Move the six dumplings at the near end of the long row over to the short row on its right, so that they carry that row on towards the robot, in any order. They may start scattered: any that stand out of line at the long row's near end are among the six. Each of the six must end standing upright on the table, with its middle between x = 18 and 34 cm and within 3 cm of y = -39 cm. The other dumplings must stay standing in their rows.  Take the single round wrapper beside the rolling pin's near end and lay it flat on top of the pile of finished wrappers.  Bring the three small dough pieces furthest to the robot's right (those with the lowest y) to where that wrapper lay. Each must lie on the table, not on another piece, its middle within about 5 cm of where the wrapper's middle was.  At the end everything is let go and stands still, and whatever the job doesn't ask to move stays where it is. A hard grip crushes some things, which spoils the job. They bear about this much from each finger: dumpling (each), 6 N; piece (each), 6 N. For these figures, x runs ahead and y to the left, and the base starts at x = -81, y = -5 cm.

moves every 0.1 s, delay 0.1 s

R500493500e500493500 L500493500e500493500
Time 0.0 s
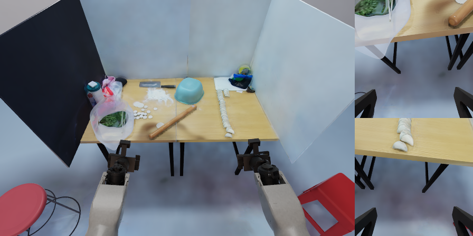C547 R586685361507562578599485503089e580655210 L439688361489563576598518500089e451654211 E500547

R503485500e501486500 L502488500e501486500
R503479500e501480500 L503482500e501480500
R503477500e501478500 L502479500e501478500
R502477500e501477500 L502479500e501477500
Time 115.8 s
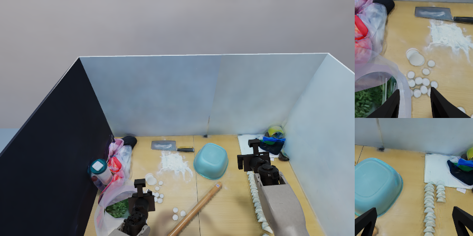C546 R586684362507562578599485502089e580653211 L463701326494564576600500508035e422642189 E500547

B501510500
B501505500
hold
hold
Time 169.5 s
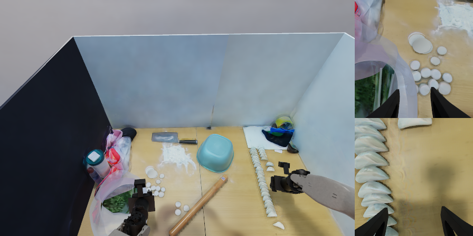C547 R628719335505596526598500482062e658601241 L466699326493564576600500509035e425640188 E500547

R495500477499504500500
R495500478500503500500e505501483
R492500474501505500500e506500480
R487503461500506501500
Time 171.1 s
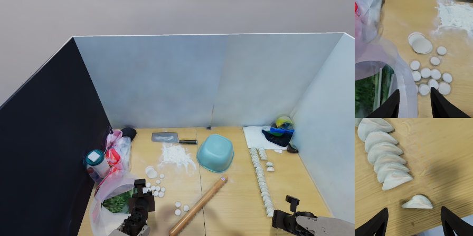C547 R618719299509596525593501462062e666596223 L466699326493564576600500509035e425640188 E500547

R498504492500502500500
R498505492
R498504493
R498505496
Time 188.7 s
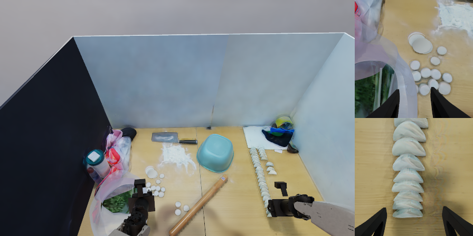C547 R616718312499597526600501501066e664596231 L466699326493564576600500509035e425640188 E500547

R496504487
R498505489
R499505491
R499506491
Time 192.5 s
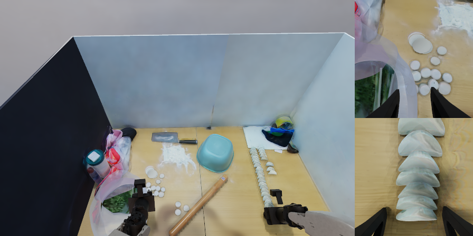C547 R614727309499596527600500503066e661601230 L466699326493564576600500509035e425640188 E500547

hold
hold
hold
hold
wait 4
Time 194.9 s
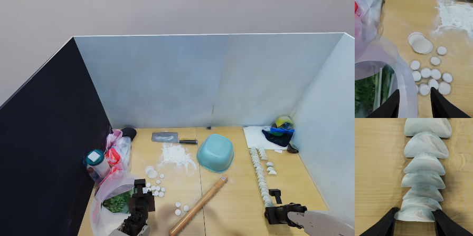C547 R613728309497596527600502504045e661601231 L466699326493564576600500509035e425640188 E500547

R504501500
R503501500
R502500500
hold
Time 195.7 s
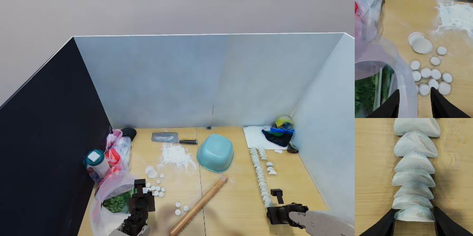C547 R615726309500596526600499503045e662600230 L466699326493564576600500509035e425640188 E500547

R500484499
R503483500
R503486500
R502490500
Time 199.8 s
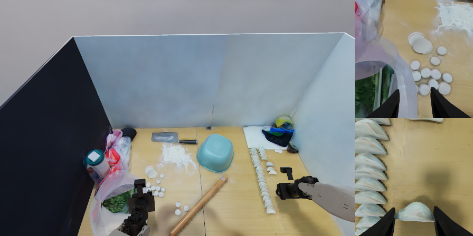C547 R631719335500597526600500502045e660599240 L466699326493564576600500509035e425640188 E500547

R501501538500501500500e482517519
R502501537e482517519
R501505531
R502507522
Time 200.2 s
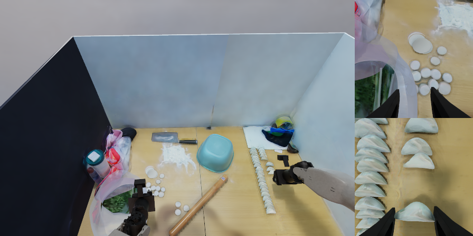C547 R633718350499596527600501500045e654604248 L466699326493564576600500509035e425640188 E500547

R502509518
R503510515
R503510510
R501511504
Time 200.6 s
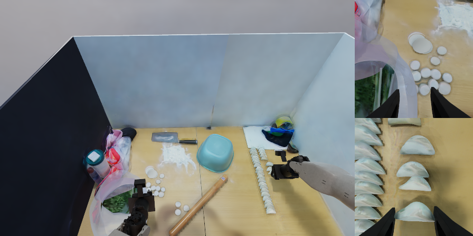C547 R634720356499596527600501500045e649606253 L466699326493564576600500509035e425640188 E500547

R500511500
R500512499
R500511499
R500511500
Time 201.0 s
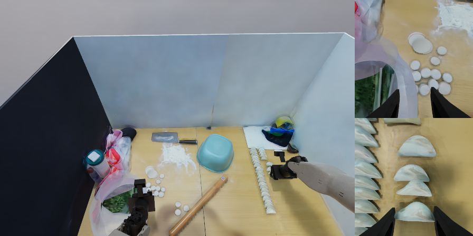C547 R634723356499597526600501501045e647608254 L466699326493564576600500509035e425640188 E500547

R500508500
R500506500e500499505
R500504500e501497504
R501501503
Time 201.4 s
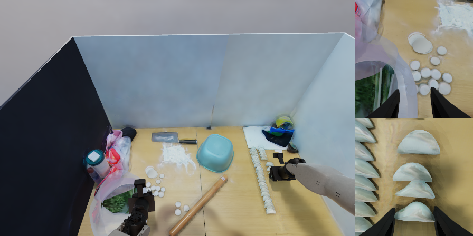C547 R634726355500597525600500502045e646608255 L466699326493564576600500509035e425640188 E500547

R502501504
R502503502
R501504500
R500504500500500500511
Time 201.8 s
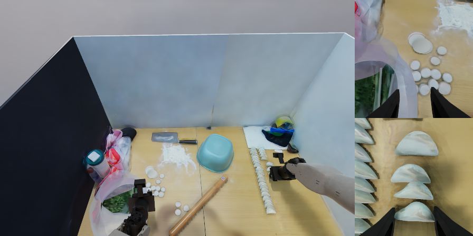C547 R635726356500597525600500501045e646608256 L466699326493564576600500509035e425640188 E500547

R499503500500500500511
R500503500501500500507
R500502500
R500502499
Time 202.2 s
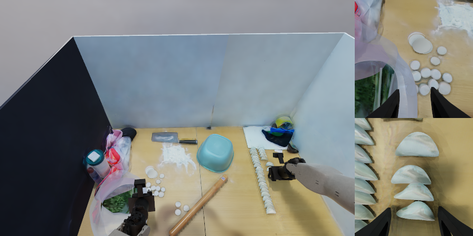C547 R634726356500596526600500501055e646608256 L466699326493564576600500509035e425640188 E500547

R501502499
R501503499
R500502499
R499502499
R500502499
R500502499
hold
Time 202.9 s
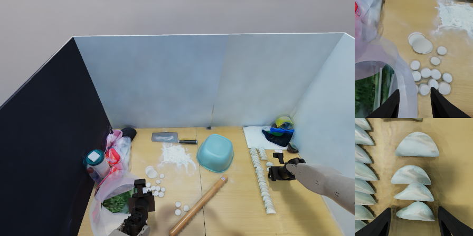C547 R634726356500596526600500501055e646608256 L466699326493564576600500509035e425640188 E500547

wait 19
R501501500
R502501500
R503498500
R504496500
R503492500
R502489501
R501487500
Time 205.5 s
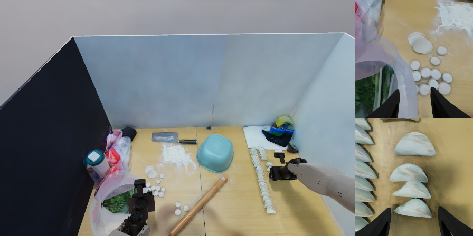C547 R635724356500596527600500501055e647607255 L466699326493564576600500509035e425640188 E500547

R500487497
R499489488499500500507
R497492478499500500507
R494498467
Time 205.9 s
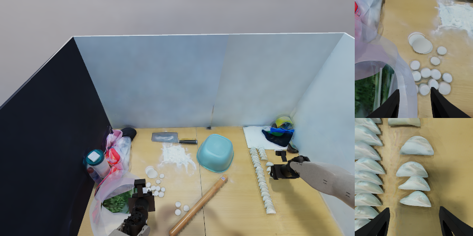C547 R634718354500596527600500501060e651604252 L466699326493564576600500509035e425640188 E500547

R492502462
R491503465
R488503467
R486501467
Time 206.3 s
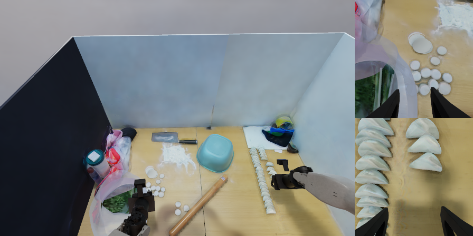C547 R630718339500597526600500501062e658600243 L466699326493564576600500509035e425640188 E500547

R484501465
R491502476
R491502477
R487501475
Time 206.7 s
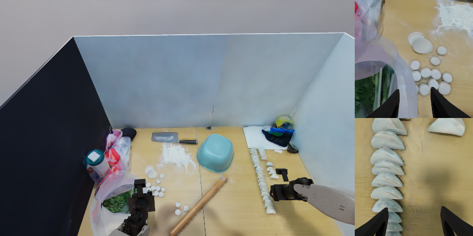C547 R625718329500597526600500501062e661598238 L466699326493564576600500509035e425640188 E500547

R481501467
R487503475
R490504477
R492502481
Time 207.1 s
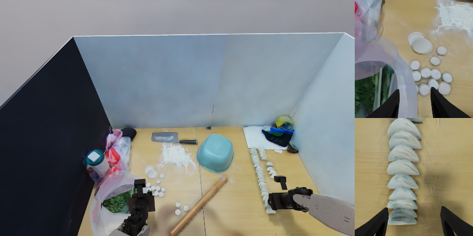C547 R619718320499597526600501501062e663597234 L466699326493564576600500509035e425640188 E500547

R492501481
R492502483
R495503488
R496505490
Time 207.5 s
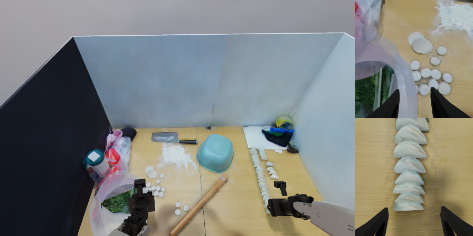C547 R616718314499596526600500501062e664596231 L466699326493564576600500509035e425640188 E500547

R497505492
R497505492
R497505492
R498505493
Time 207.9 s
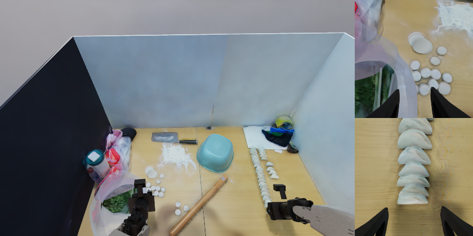C547 R615719311499596526600500501062e664596230 L466699326493564576600500509035e425640188 E500547

R499506495
R499507497
R499506499
R499505500
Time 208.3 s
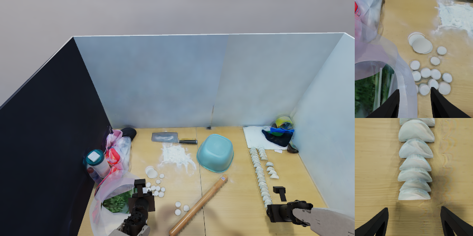C547 R614720309499597526600501501062e664596230 L466699326493564576600500509035e425640188 E500547

R499504500
R499503500
R499503499
R499503499
R500503500
R500502500
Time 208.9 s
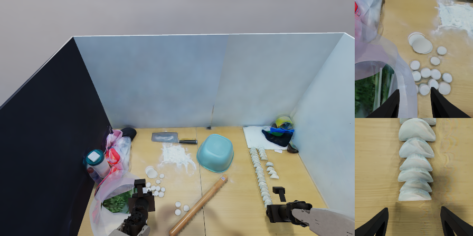C547 R614721309499597526600500501062e664597230 L466699326493564576600500509035e425640188 E500547

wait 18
R500502501
R500503501
R499506502499499500500
R499508503499498500500
R499509504
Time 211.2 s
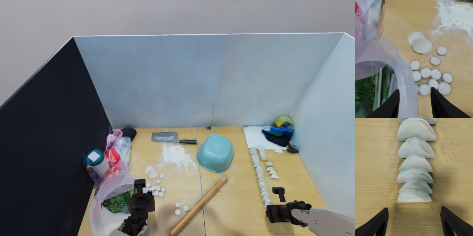C547 R614723309499597525600500502062e663598230 L466699326493564576600500509035e425640188 E500547

R498508506500498500500
R499505505
R499504506
R500505507
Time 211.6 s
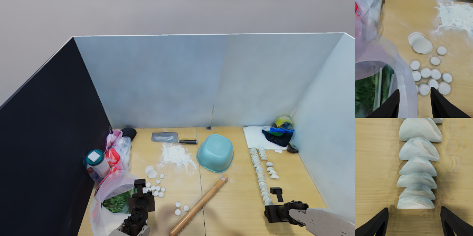C547 R614725310499597525600500503062e662600231 L466699326493564576600500509035e425640188 E500547

R500504506
R499503505
R499503504
R499503504
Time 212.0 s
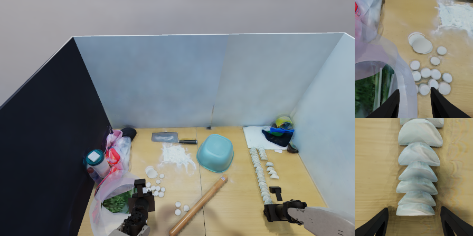C547 R614727312499597525600500503062e661601232 L466699326493564576600500509035e425640188 E500547

R499503503
R499502502
R500502502
R500502502
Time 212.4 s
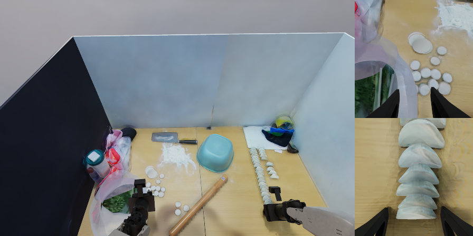C547 R614727312499597525600500503062e660601232 L466699326493564576600500509035e425640188 E500547

R500502502
R499501502
R500502502
R500502501
R499501501
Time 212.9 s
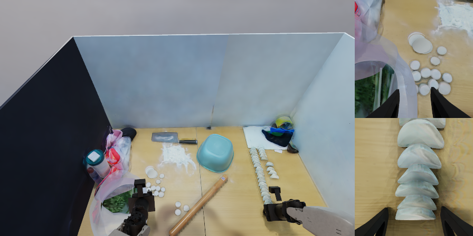C547 R614727312499597525600500503062e660602232 L466699326493564576600500509035e425640188 E500547

R499501501
hold
R499501501
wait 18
R500502500500499500478
R500502500500499500478
R501501500500500500489
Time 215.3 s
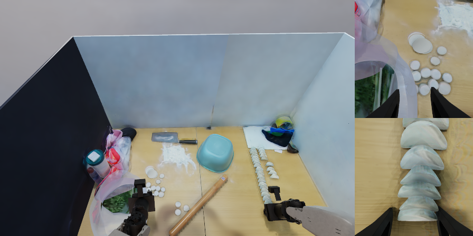C547 R613728312498597525600501505040e660602233 L466699326493564576600500509036e425640188 E500547

R503501499
R503501499
R502502499
R501501499
hold
R501497500
R501494500
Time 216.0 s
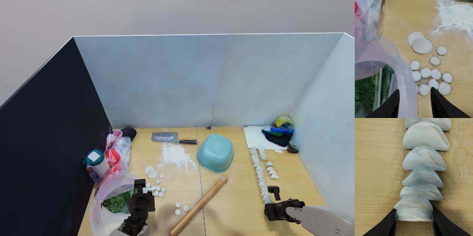C547 R613727312498597525600501504041e660602233 L466699326493564576600500509035e425640188 E500547

R503490499
R501487498
R503485499
R505484500
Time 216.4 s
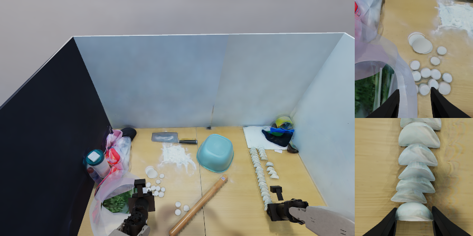C547 R614724311499597525600500504041e662599232 L466699326493564576600500509036e425640188 E500547

R505487500
R504491500
R502496500
hold
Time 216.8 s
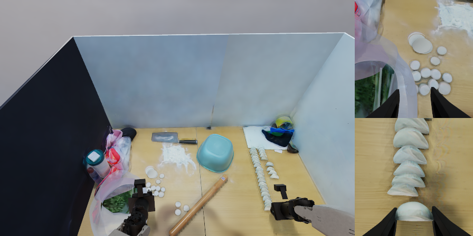C547 R617719311499597526600500504041e665595231 L466699326493564576600500509036e425640188 E500547

R498500501
R497500501
R497500501
R498500501
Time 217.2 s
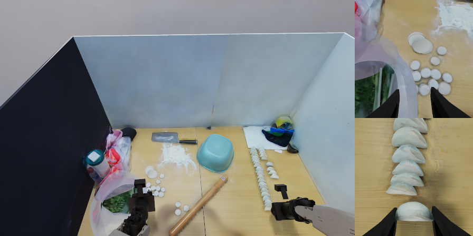C547 R617719311499597525600500504041e665595230 L466699326493564576600500509036e425640188 E500547

hold
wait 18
R503501502
R505501504
R516501513
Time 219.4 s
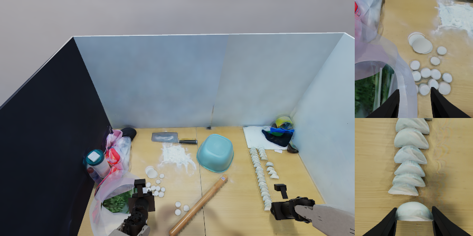C547 R616719311498597525600501505041e665595231 L466699326493564576600500509036e425640188 E500547

R527501522
R525500519
R520499524
R516502526500501500500
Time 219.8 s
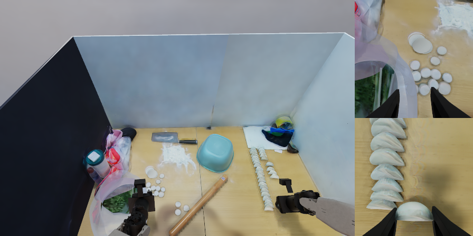C547 R625718319498597525600501504041e664595233 L466699326493564576600500509036e425640188 E500547

R518503533
R514501537
R508500539
R503501538501501499500
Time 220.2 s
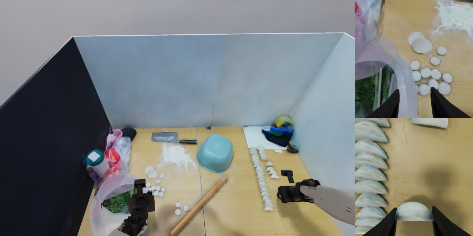C547 R631719330499597524600501503041e662597238 L466699326493564576600500509036e425640188 E500547

R502502537e484518517
R502503533e484516516
R503505525501501500500
R503510517
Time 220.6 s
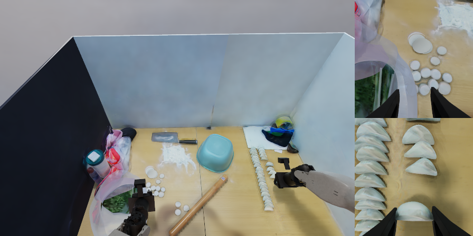C547 R632718345499596526600500501041e656602245 L466699326493564576600500509036e425640188 E500547

R504511514
R503510510
R501510506
R501511502
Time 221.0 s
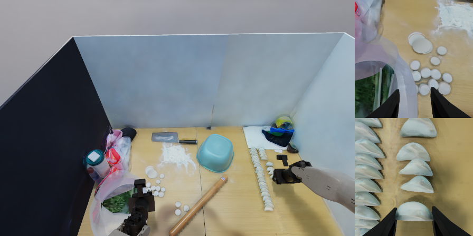C547 R634720350499596527600501501041e652605249 L466699326493564576600500509036e425640188 E500547

R501512499
R500511499
R500511499
R500508499
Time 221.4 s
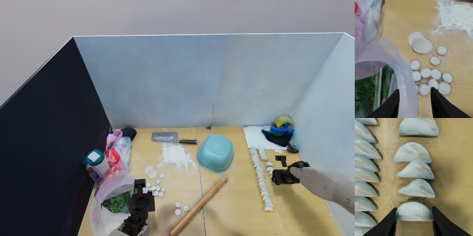C547 R634724350499597526600501501041e650606250 L466699326493564576600500509036e425640188 E500547

R500506499
R500505499
R501506499
R501506499
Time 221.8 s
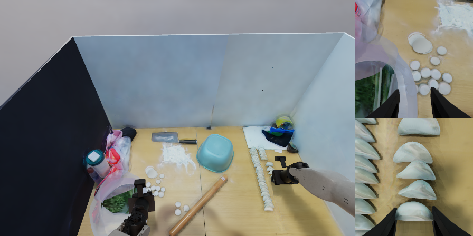C547 R634725350499597526600501501041e650607251 L466699326493564576600500509036e425640188 E500547

R500506499e500499504
R500505499e500499504
R501501502500500500515
R502500504501500500515
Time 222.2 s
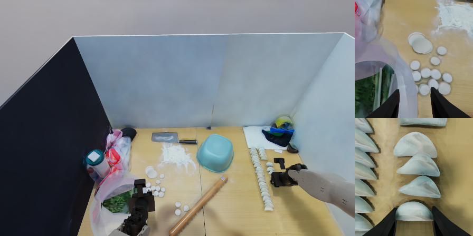C547 R633727349500597525600500502044e649607251 L466699326493564576600500509036e425640188 E500547

R502500502501500500508
R502502500
R501502499
R500502499
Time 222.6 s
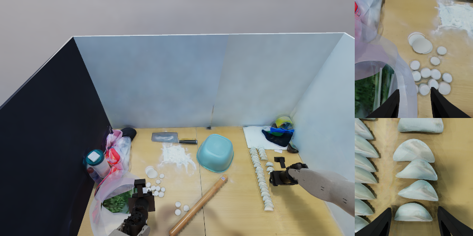C547 R634726350499597526600500502055e650606251 L466699326493564576600500509036e425640188 E500547

R500502500
R501502500
R500502499
hold
R500502499
hold
R500502499
R499502499
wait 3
R501501501
R501500501
R502498500
R503496500
R505493500
R503490501
R500488501
R500488499
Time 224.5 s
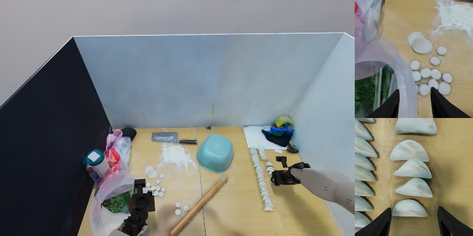C547 R635723350499596526600500502055e651605250 L466699326493564576600500509036e425640188 E500547

R499489492499501500507
R499489486499501500507
R493494474499500500505
R490499465
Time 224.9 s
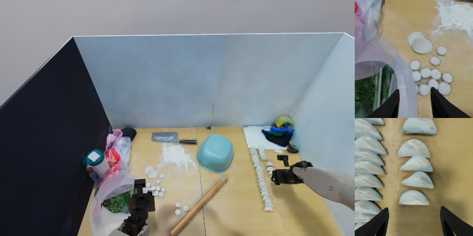C547 R633718346500596526600500501061e655602247 L466699326493564576600500509036e425640188 E500547

R492503473
R489503475
R485501474
R478500470
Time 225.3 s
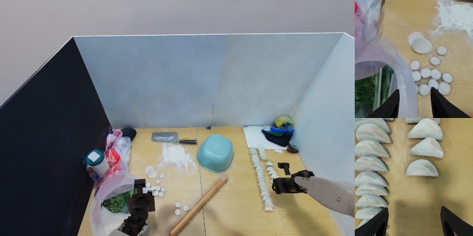C547 R628718335500596526600499501062e659600241 L466699326493564576600500509036e425640188 E500547

R479503467
R480503468
R480502470
R487502480
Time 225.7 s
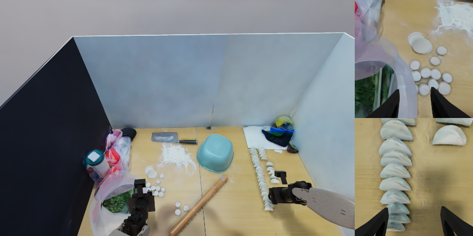C547 R621718325500596526600500501062e662598236 L466699326493564576600500509036e425640188 E500547

R490503482
R491503484
R492503484
R490504484
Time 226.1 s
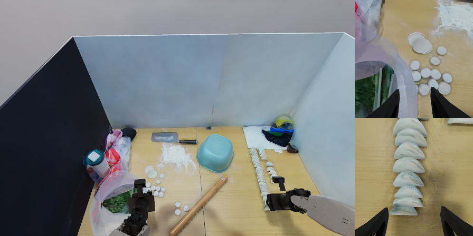C547 R616718319500596526600500501062e663598233 L466699326493564576600500509036e425640188 E500547

R493503489
R497503492
R499505493
R498506493
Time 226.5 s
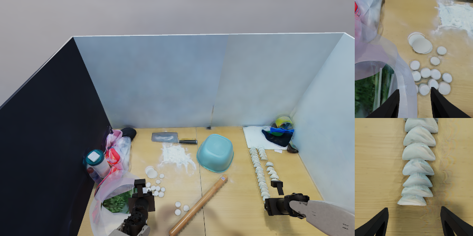C547 R613719315499597526600501501062e663598232 L466699326493564576600500509036e425640188 E500547

R497506493
R497506495
R498507497
R498506498
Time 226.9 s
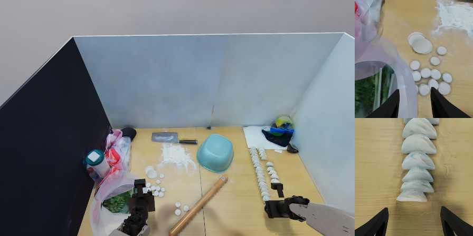C547 R613720313499597526600500501062e663598232 L466699326493564576600500509036e425640188 E500547

R497505499
R500503499
R500503500
R500502500e499505497
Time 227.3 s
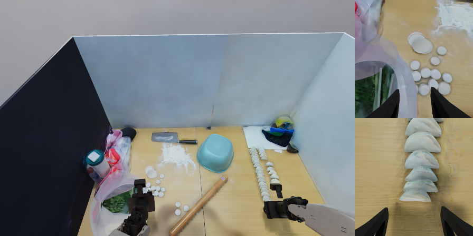C547 R612721313499597526600501501062e662599232 L466699326493564576600500509036e425640188 E500547

R500502499
R499503497
R500502499
hold
